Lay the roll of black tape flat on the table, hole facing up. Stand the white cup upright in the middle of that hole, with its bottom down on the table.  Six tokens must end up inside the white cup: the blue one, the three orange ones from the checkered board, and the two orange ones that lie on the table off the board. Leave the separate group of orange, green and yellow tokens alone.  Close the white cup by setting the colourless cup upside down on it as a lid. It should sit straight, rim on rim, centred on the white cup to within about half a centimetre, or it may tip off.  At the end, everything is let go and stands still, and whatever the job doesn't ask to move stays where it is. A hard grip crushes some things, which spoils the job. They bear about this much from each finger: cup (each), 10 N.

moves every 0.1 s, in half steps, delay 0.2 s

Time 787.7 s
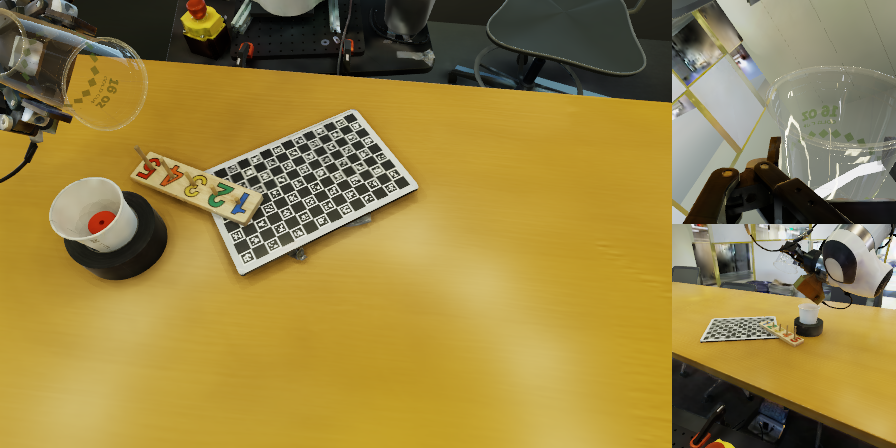C563 R439563311586485451538457581072e440508422

R428652463426512524500
R458636475444508516500
R475610482459504509500
R484570488473500502500
R486542492482498502500
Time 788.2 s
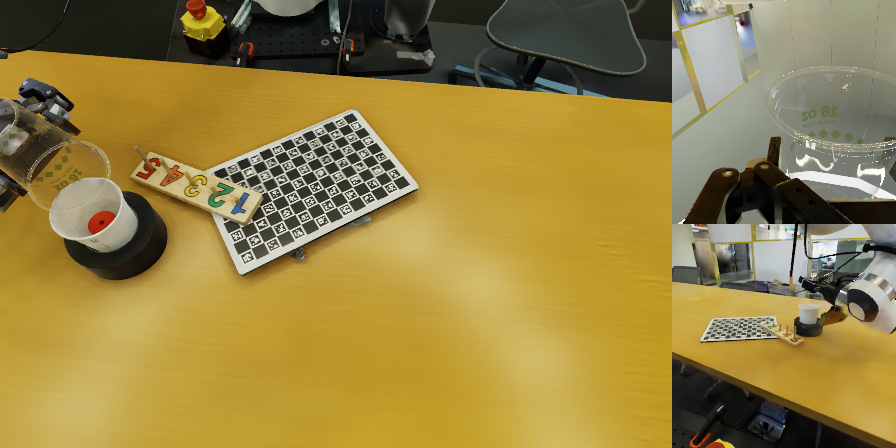C563 R427586305585480451549492587072e429527412

R484520496486498501500
R484510499487500502500
R487508502489500500500
R489512503490500499500
R490514505490500499500
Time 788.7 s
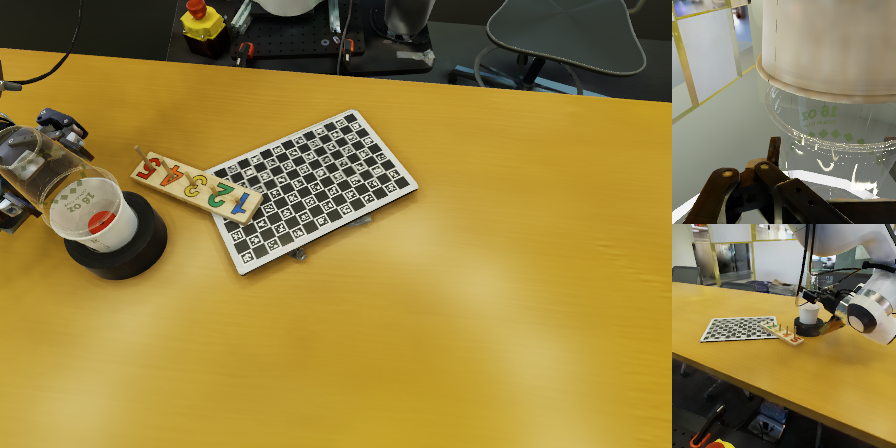C563 R426590303585479452548496587072e426534409

R490514505490500499500
R490514505491500497500
R492510503494500497500
R496506502
hold
